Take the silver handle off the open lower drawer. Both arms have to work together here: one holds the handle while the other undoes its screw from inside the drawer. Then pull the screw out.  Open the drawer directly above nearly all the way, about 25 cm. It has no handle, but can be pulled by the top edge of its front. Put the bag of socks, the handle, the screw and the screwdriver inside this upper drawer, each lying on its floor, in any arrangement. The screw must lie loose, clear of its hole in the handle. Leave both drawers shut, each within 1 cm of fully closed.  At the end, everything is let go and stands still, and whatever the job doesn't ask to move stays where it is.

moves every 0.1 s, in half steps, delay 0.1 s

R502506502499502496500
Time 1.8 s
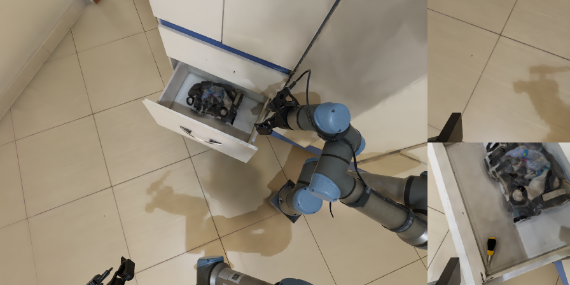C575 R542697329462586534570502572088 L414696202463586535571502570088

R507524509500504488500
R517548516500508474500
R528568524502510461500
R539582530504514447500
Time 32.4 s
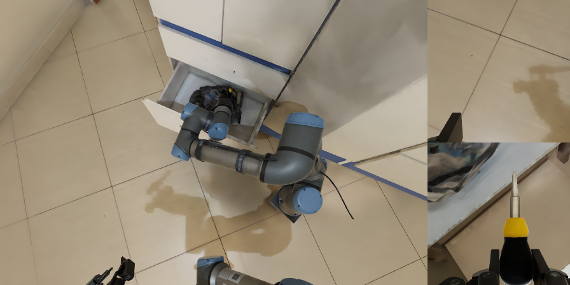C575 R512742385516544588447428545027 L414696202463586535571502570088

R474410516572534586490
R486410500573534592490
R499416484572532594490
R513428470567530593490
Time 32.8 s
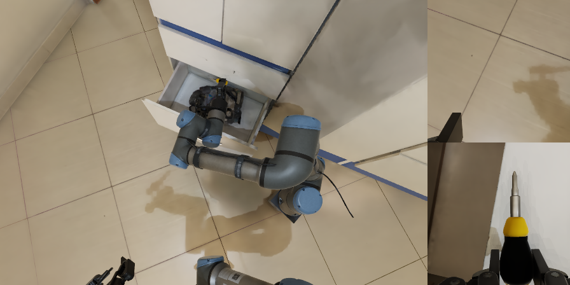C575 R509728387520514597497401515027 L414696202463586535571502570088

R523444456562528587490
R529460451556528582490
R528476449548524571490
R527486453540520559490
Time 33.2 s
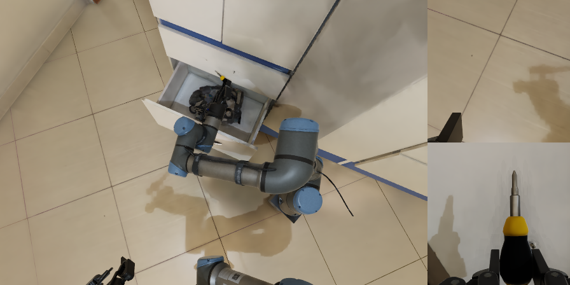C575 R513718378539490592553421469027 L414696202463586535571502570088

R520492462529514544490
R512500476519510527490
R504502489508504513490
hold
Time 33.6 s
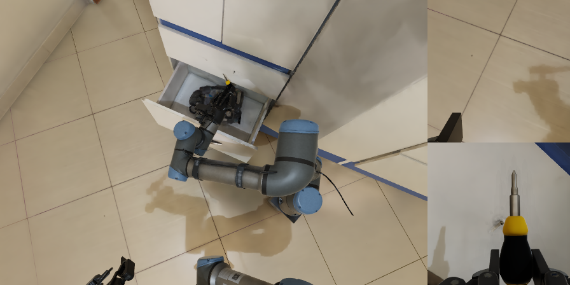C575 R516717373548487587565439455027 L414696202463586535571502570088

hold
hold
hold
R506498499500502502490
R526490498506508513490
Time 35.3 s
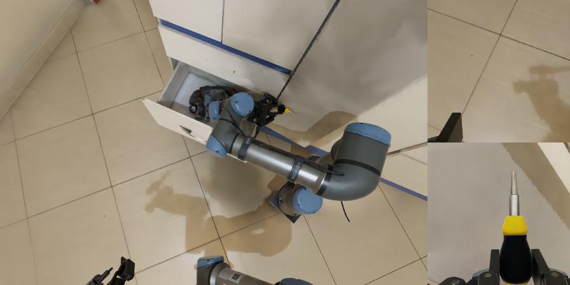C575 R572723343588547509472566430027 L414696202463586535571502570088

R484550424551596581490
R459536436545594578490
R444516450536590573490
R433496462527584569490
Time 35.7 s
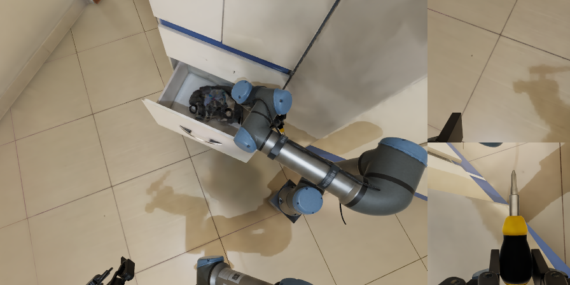C575 R566730331551585486414549486027 L414696202463586535571502570088

R431480474520576564490
R434470482513564557490
R443462487510554549490
R454462489506542540490
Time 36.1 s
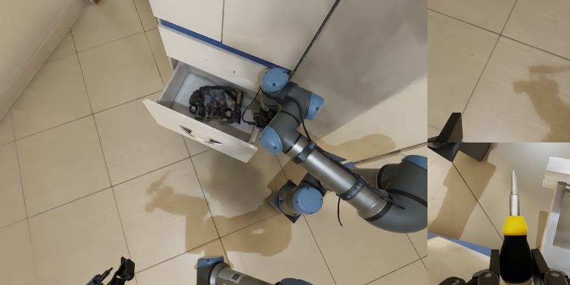C575 R554726327509598482405514529027 L414696202463586535571502570088

R467466493503530530490
R479480497501518518490
R492490499499508508490
hold
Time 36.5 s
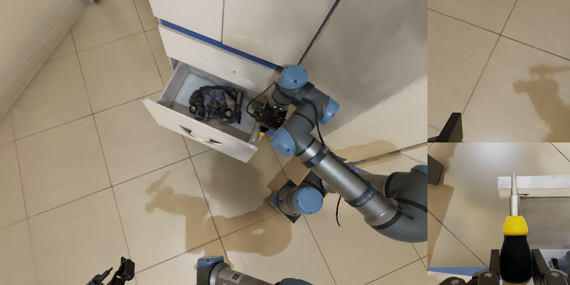C575 R549721326492598483410500543027 L414696202463586535571502570088

hold
hold
hold
L499498508
L500496528504502497500
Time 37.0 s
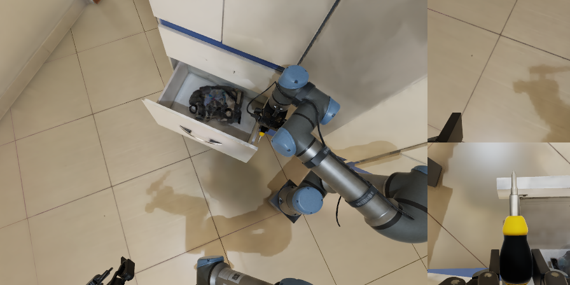C575 R549721326492598483410500543027 L414696202463586535571502570088

L501490561509504494500
L505486596513504490500
L512484630516506485500
L527486658517508481500
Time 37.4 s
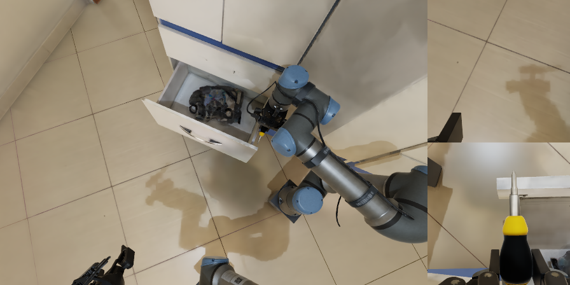C575 R549721326492598483410500543027 L415694214467585541573495569088

L547490679519508479500
L572494699516508475500
L598500707514510473500
L622506707512510472500
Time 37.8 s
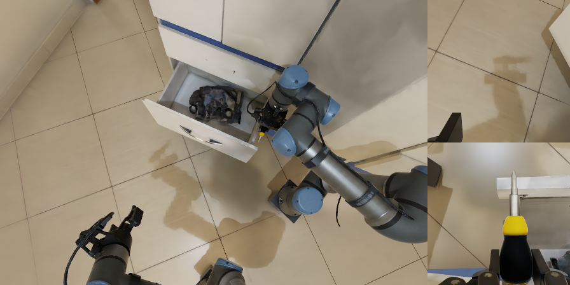C575 R549721326492598483410500543027 L425693247482584551574477563088

L642514696509510470500
L656518680507508470500
L658520653504508475500
L645520623503508479500
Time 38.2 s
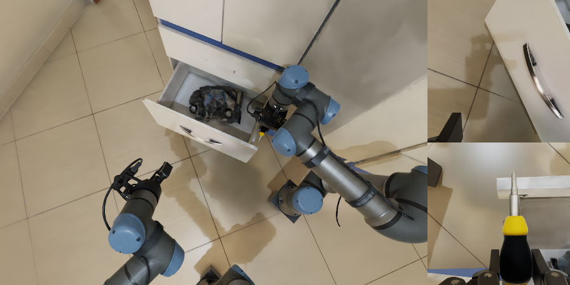C575 R549721326492598483410500543027 L454696285502582557571459557088

L617516589501506484500
L575510553500504490500
L534504523
L507500507
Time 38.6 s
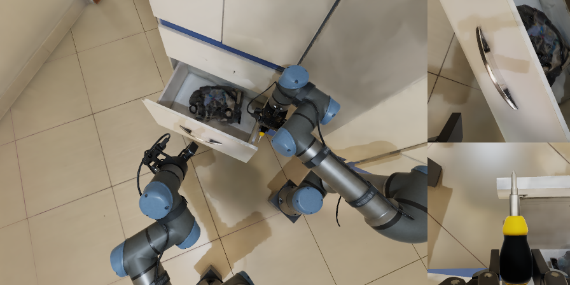C575 R549721326492598483410500543027 L470698297510582557570454555088

hold
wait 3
L502498512502498498500
L507490541505496495500
L515482585513492490500
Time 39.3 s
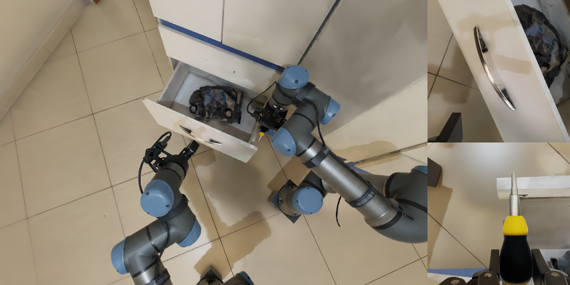C575 R549721326492598483410500543027 L470698300510581558569452555088

L526474627518490485500
L542472661523488478500
L560474685524488474500
L582482696525488468500
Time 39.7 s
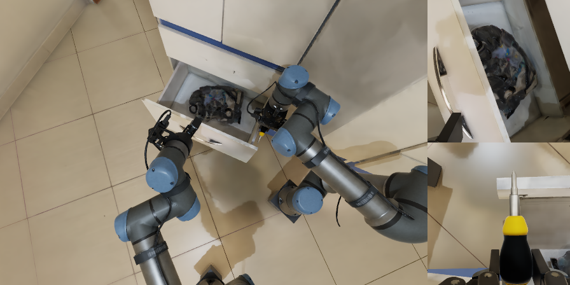C575 R549721326492598483410500543027 L477693327515571569558437552088

L604492696527490463500
L623502687526492459500
L636512669524496458500
L641522646520498458500
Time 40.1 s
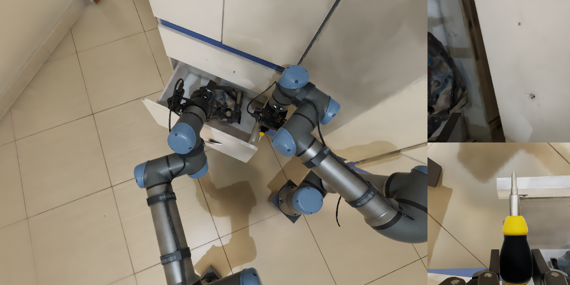C575 R549721326492598483410500543027 L498692362526554580537418543088

L636528618516502461500
L622530590511504466500
L595526562508504474500
L560518535503502483500
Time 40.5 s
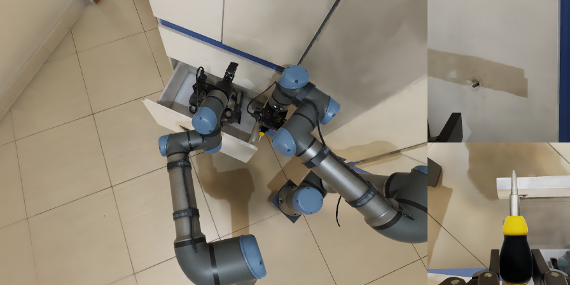C575 R549721326492598483410500543027 L520697380537540584518408535088

L527508514503500493500
L509502503
hold
hold
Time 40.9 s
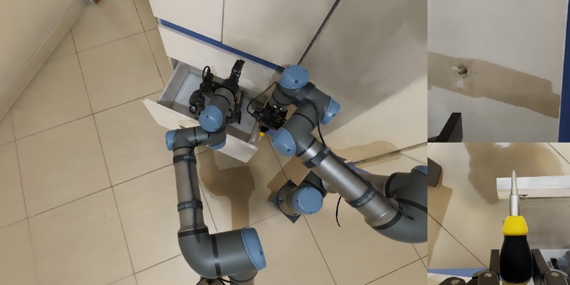C575 R549721326492598483410500543027 L524698382538537584516407534088

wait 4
L504504512
L509506521
L513508530
L513506528
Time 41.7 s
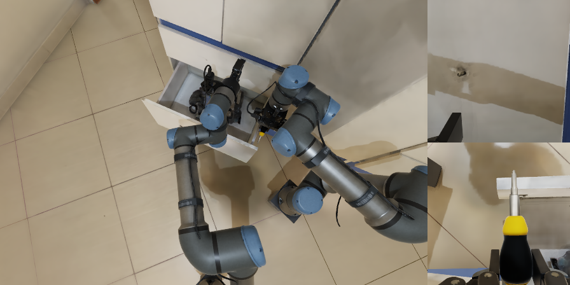C575 R549721326492598483410500543027 L525699385538537584516407534088

L513508530
L509504521
L506514511
L500524502
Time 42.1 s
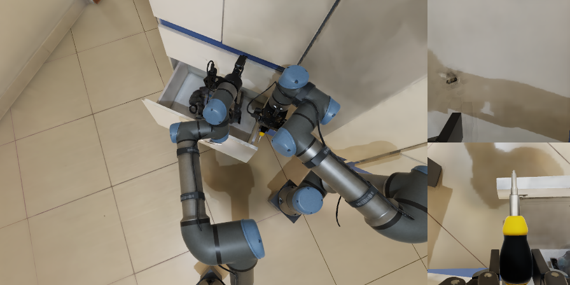C575 R549721326492598483410500543027 L527700389538537584516407534088

L500522502
L500512500
L500512502
L500512500
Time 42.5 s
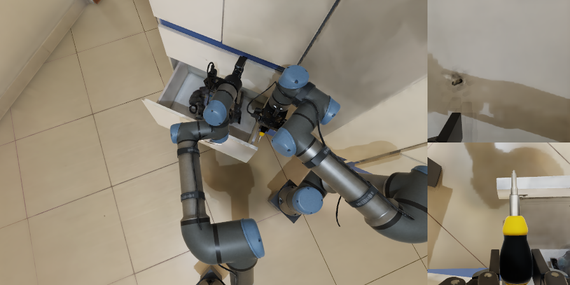C575 R549721326492598483410500543027 L527702389538537585516407533088

L500512500
L497512496
L497512492
L491512481
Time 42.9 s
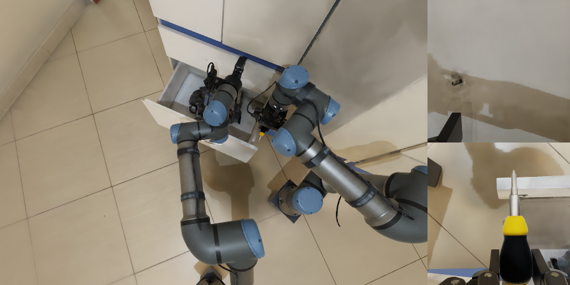C575 R549721326492598483410500543027 L526702388538536585516407533088

L488512476
L487510470
L487510472
L488510474
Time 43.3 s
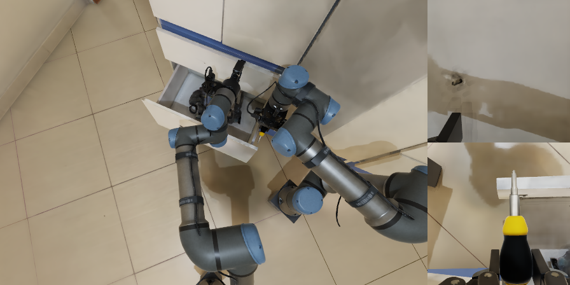C575 R549721326492598483410500543027 L525702384538537585516407533088

L488512476
L488510478
L490510477
L491510479
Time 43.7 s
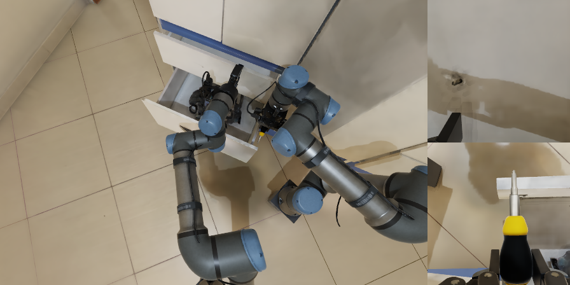C575 R549721326492598483410500543027 L522702379538537585516407533088

L491510481
L491510483
L494510485
L494510489
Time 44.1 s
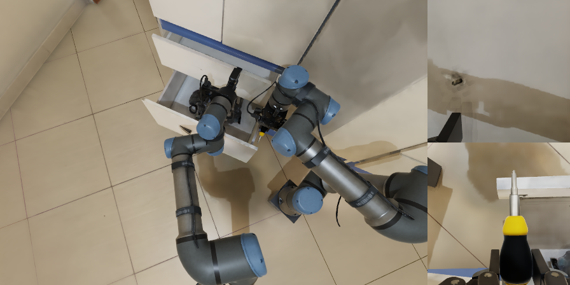C575 R549721326492598483410500543027 L521702376538537585516407533088

L497510494
L500510498
L498500498
L497488494
L497476492
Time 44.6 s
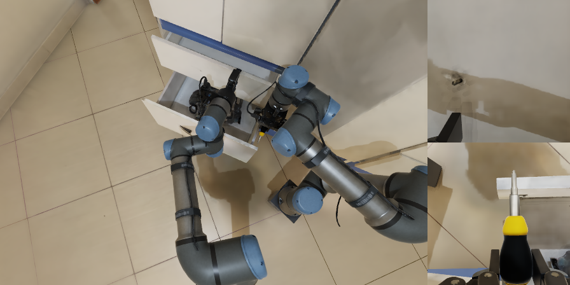C575 R549721326492598483410500543027 L520702375538537584516407534088

L495466493
L495472497
L498484498
L498492498
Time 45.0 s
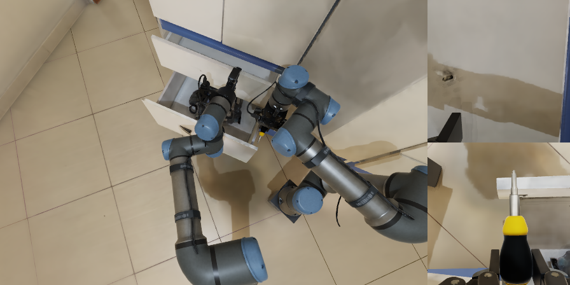C575 R549721326492598483410500543027 L520698374538538584516407534088

L498492498
L498492498
L500496498
L500496500
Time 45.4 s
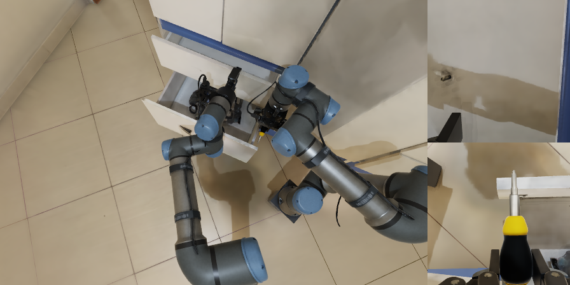C575 R549721326492598483410500543027 L520698374538538584516407534088

hold
hold
hold
hold
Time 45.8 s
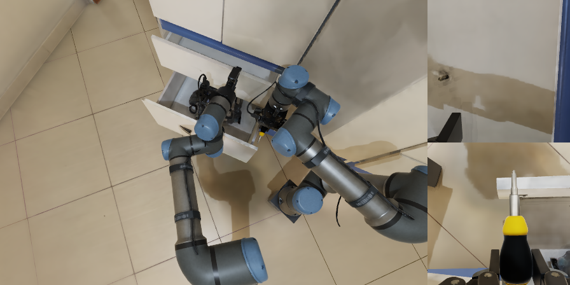C575 R549721326492598483410500543027 L520697374538537584516407534088

L496504499
L483508497502500498500
L466512491508500497500
L447516484511498494500
L433522476515496494500
L424526467517496493500
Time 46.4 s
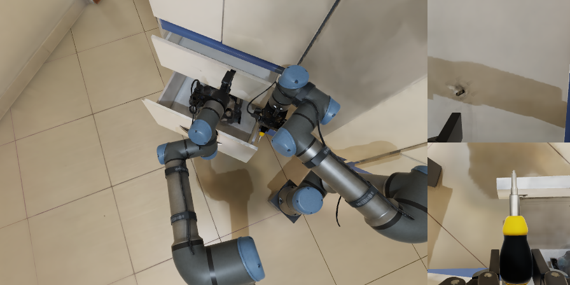C575 R549721326492598483410500543027 L512700371539531587513405529088

L418528454521496495500
L416530442522498497500
L418532430522498497500
L423534421522498497500
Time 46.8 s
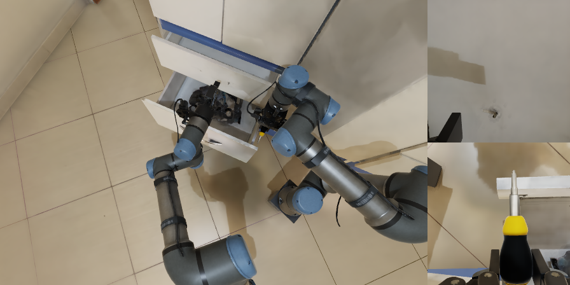C575 R549721326492598483410500543027 L498705363538520590510402517088

L429534412522498499500
L439532408520498501500
L449530409518498501500
L460528411516498501500
